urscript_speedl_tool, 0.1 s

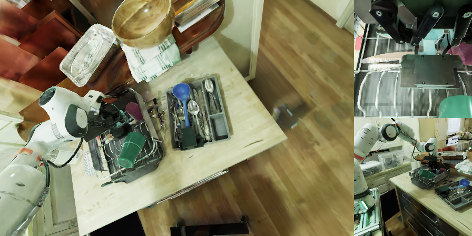R -544 661 227, 0 100 0, 91 0 41, 42. Camera 766, -33 89 30, 94 34 0

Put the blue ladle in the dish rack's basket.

speedl(in_tool([-0.038, 0.084, -0.149, -0.02, -0.08, 0.12]), a=5)
rq_move(58)
